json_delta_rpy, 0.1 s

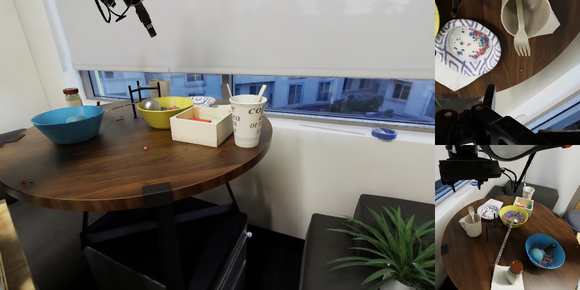R 665 336 258, 34 -20 -92, 50 86 0, 87. Camera 161 -481 246, 64 64 -42, 70 -71 -2

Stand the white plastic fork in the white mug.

{"arm": {"grip": 1.00}}
